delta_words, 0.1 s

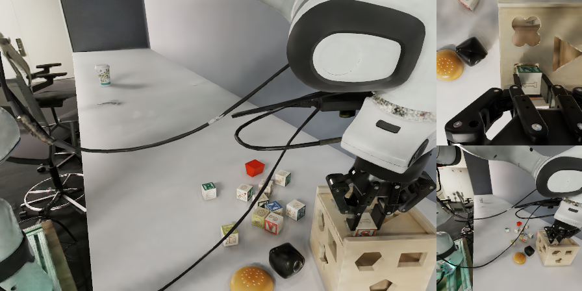R 206 307 348, 1 98 20, 100 -1 -1, 30. Camera 458, -2 45 90, 100 4 0

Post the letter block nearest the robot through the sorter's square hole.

R right 5 down 5 away 1 tipleft 1 close 29
